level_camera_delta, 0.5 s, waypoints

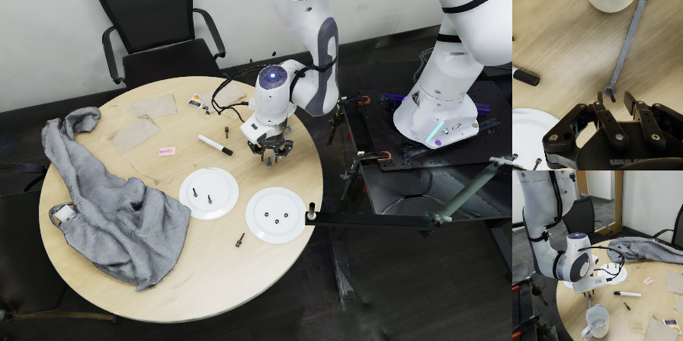R 42 883 603, 1 100 0, 99 -1 -15, 41. Camera 925, 0 85 53, 100 0 0

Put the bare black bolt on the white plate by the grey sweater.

R500498500500502500499
